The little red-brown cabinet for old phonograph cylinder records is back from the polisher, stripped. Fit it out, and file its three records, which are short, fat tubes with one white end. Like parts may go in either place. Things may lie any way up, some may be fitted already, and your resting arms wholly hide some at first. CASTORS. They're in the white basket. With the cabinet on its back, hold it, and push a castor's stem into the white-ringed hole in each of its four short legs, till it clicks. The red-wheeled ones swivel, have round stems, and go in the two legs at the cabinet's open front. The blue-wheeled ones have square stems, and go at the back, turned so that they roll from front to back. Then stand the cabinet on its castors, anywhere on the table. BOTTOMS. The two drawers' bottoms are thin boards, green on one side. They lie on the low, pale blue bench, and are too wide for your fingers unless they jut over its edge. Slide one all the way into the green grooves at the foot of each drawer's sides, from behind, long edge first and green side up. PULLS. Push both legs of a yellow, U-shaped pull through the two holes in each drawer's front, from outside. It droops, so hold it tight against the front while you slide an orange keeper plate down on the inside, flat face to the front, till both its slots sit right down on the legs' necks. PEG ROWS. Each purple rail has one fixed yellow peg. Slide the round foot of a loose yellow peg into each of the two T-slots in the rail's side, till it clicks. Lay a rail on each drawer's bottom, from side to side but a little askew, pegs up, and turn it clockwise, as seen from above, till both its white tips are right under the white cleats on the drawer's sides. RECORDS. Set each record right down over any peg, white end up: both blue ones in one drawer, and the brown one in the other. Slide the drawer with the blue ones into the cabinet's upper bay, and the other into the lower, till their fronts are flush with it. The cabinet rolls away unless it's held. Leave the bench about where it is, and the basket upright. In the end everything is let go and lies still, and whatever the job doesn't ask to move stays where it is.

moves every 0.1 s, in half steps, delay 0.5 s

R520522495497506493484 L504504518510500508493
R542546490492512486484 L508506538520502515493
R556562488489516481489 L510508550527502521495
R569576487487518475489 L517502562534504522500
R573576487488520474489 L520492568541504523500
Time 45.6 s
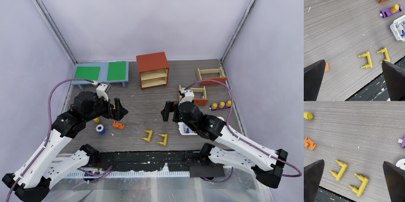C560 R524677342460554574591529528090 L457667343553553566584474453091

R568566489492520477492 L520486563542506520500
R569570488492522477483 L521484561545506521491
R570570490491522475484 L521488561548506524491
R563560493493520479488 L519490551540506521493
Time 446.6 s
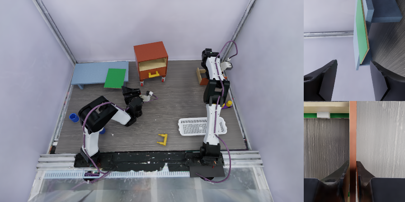C560 R603716419564577504510497401008 L457702392471506596498600493054

L497498499
hold
hold
L502504499
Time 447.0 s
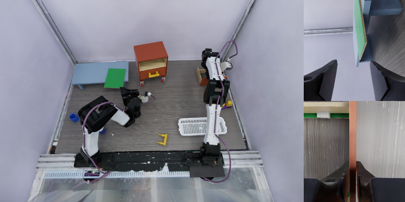C560 R603716419564577504510497401008 L453703391468507595496600491054

L500504500
L500504500
hold
hold
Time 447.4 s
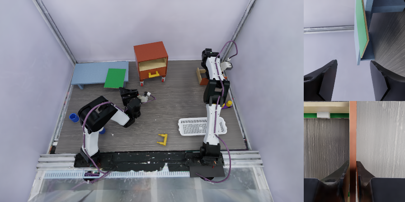C560 R603716419564577504510497401008 L453703390467506594496600492054

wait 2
L500504511499502498508
L499508522499504498508
L497510532500504500506
L499510538
L505500544501506497500
L509488549505506496500
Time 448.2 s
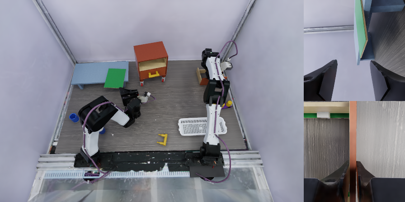C560 R603716419564577504510497401008 L452703390467506594495600492055

L510480550506506493500
L510482546505506496500
L511488539503506497500
L514488531503506497500
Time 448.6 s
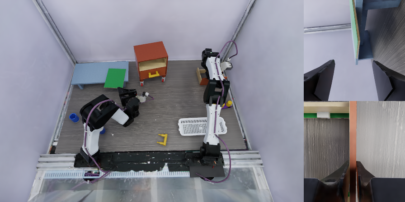C560 R603716419564577504510497401008 L449707393465508593493599489061

L513488529503506497500
L511488528
L510488531
L509488533504502498500
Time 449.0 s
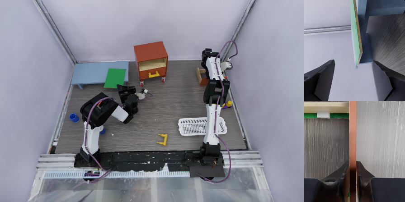C560 R603716419564577504510497401008 L447707398465507593494599490061

L511488530
L513488523
L515486518
L516484515503504497500
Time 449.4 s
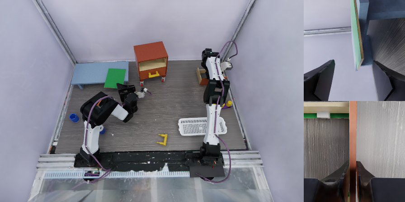C560 R603716419564577504510497401008 L447707400465507594495599490061

L516484515503506497500
L516486515503506497500
L513486514
L509490509
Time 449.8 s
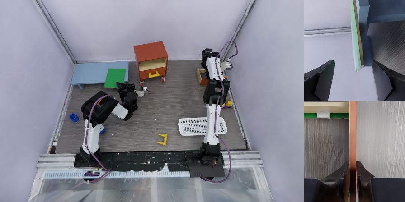C560 R603716419564577504510497401008 L446707402464507593494599490061

L503494503
hold
L499496498
L499494498
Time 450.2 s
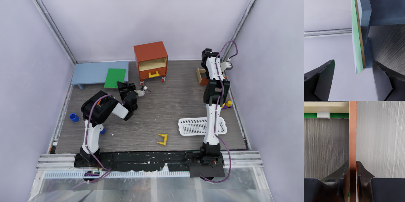C560 R603716419564577504510497401008 L447706403466507594495599491061

L497494499
L497494499
L497494499
L499494498
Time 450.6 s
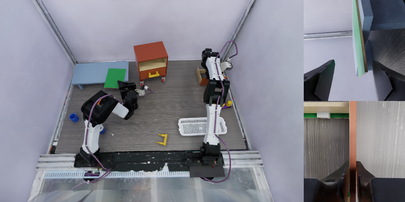C560 R603716419564577504510497401008 L448706404467507594495599491061

L499494498
L499494498
L500494500
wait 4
L499502498500498500460
L499502498500498500460
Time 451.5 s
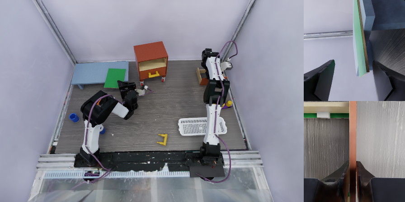C560 R603716419564577504510497401008 L448705404467506594495600492061

L500502500500498500460
L500502500500500500477
L500502500500500500481
L500502500500500500495
hold
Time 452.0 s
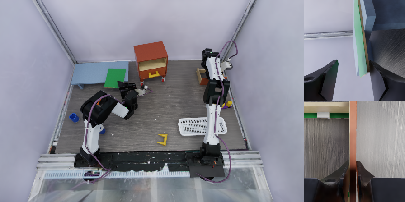C560 R603716419564577504510497401008 L448705404467506594495600492037

hold
hold
L505486502500504500497
L509470505500508500497
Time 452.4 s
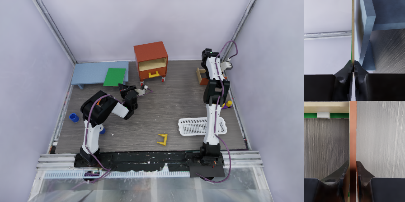C560 R603716419564577504510497401008 L448705404467506594495600492004

L506462504500526500497
L503456501504542498497
L496464495504554500497
L497476493505560502497
L504484494506566504497
L507484492506570504497
L507482490508572503497
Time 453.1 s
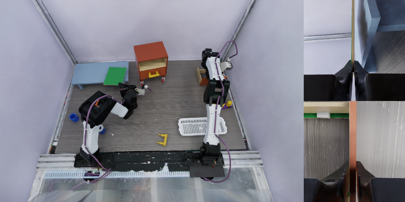C560 R603716419564577504510497401008 L449702404472507596496600492004

L506480489508574503497
L508480488509574500497
L509482487508574503497
L514482487508568503497
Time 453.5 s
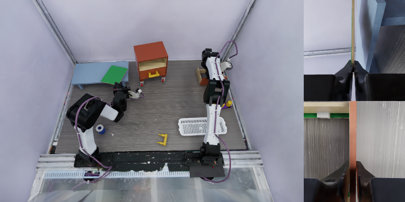C560 R603716419564577504510497401008 L443701402494509599494599491004

L516482486508564503497
L519488483507562501497
L517496484505560502497
L514498487503558503497
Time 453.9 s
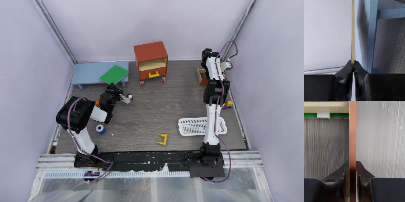C560 R603716419564577504510497401008 L437702401521511597492599491004

L512500492502558504497
L510504498501556502497
L507512497499556503497
L501518497498552501497
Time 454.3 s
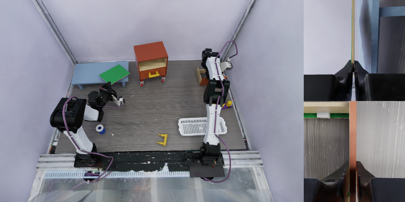C560 R603716419564577504510497401008 L433701401543509590492600494004

L497518499499546503497
L501514497498536501497
L504520498498526501497
L505528498498520501497
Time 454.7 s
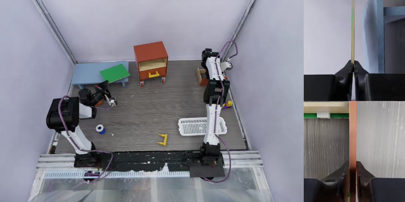C560 R603716419564577504510497401008 L430698401560507580491600499004

L505532498498514501497
L502534499497510499497
L504532498497506499497
L504528500500506500497
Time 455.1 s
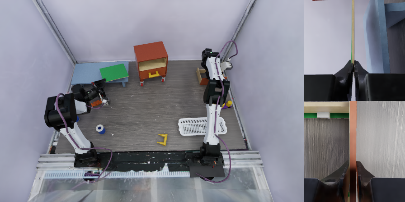C560 R603716419564577504510497401008 L426697403572506570490599502004

L504526498
L504526498500506500497
L504528498
L505524496
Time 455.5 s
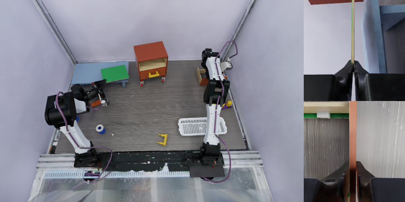C560 R603716419564577504510497401008 L426699403574507567490599501004

L505520496
L505514496
L505512496
L505514496
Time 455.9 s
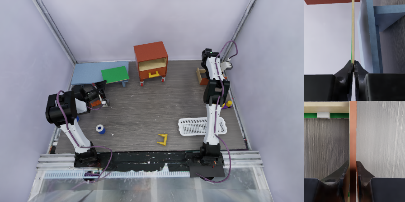C560 R603716419564577504510497401008 L426702403574507567490600500004

L505514496
L505514496
L503508497
hold
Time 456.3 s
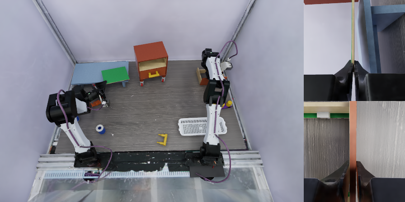C560 R603716419564577504510497401008 L426703403574507567490600500004

hold
hold
hold
hold
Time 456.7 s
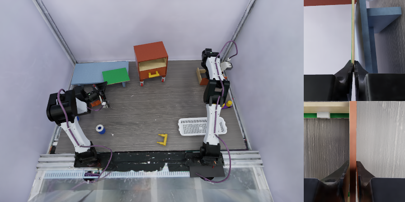C560 R603716419564577504510497401008 L426705403575507565491600500004

hold
hold
L499500498
L500500496
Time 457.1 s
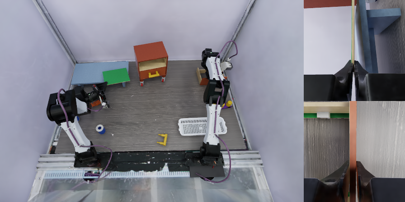C560 R603716419564577504510497401008 L426705402576507564490600501004

L499502494
L499504494
L499504494
L501506493498500501540
L502506495497500499540
L501506493497500499540
L502506495497500499521
L502508495496500500517
L502508495496500500509
L501508493
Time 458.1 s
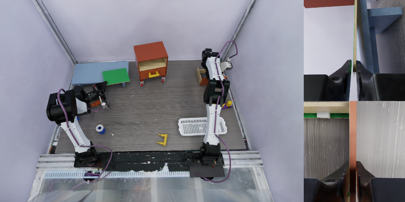C560 R603716419564577504510497401008 L426704403576506565490599502025

L502508495
L500506496
L492502488
L485502481500502500500
